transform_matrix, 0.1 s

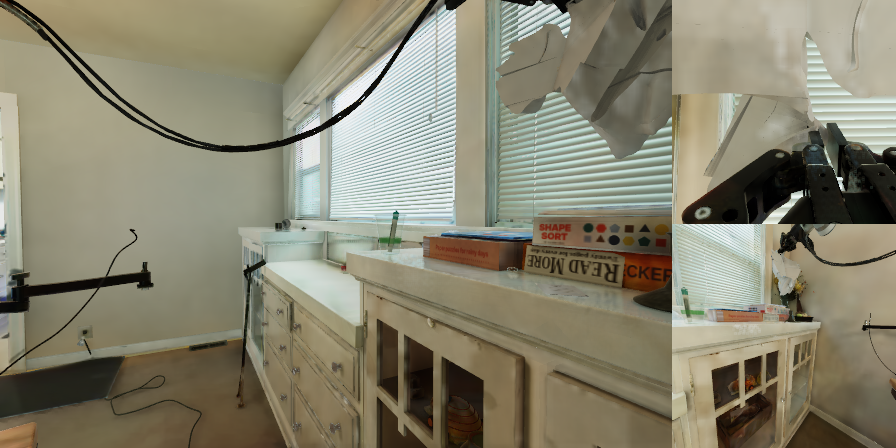R 787 -269 440, 88 -22 -43, 24 97 -1, 11. Camera 187 -447 114, 62 78 -3, 78 -62 -1
matrix: -0.415 0.241 0.877 0.787 0.094 0.970 -0.222 -0.269 -0.905 -0.010 -0.425 0.440; gripper: 0.011

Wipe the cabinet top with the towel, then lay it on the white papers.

matrix: -0.399 0.308 0.864 0.801 0.123 0.951 -0.283 -0.357 -0.909 -0.007 -0.417 0.436; gripper: 0.000
